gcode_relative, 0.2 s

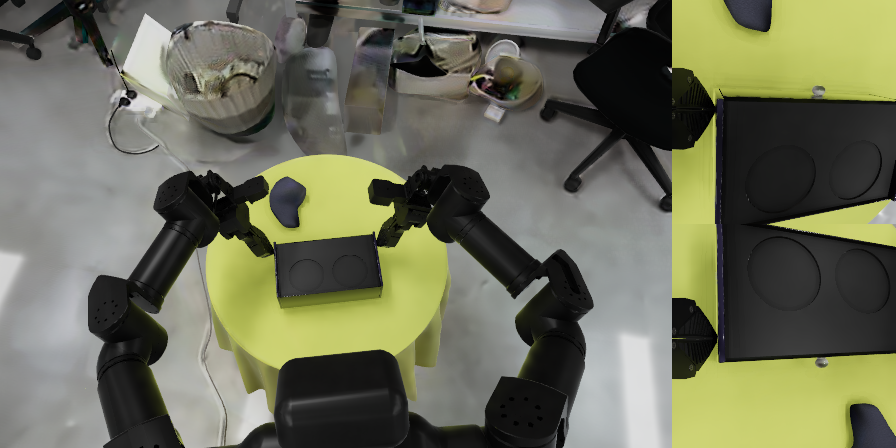R 519 -153 64, -10 39 -92, 99 0 -11, 0. L 526 128 62, -20 -40 -90, -97 -2 22, 0. Camera -34 -4 1240, 46 -3 -89, -10 -99 -2

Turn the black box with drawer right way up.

T1 G91 G1 X0.1 Y0.5 Z-1.0 A0.0 B-0.1 C1.1 S0.0
T2 G91 G1 X-5.6 Y3.5 Z1.5 A-0.3 B0.4 C1.1 S0.0
